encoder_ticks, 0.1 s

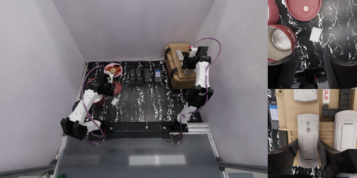R joints -17 106 111 -57 -14 -14, 446 -408 237, 64 4 -77, 5 -100 -1, 49. L joints -19 68 67 -60 -2 -2, 239 228 181, 48 -12 -87, -26 -96 -1, 60. Camera -179 32 952, 50 0 -86, -1 -100 0
1851,3258,3312,1404,1885,1889,49,1831,2823,2812,1365,2021,2021,60

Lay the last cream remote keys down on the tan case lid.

1849,3228,3267,1445,1879,1884,4,1831,2823,2812,1365,2021,2021,60
